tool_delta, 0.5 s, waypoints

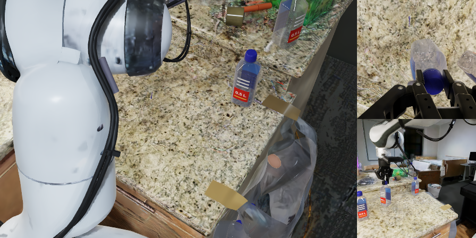R -102 671 836, -4 100 0, -100 -4 7, 31. Camera 874, 0 79 61, 100 0 0

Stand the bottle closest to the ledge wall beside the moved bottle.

R549626506504501408469
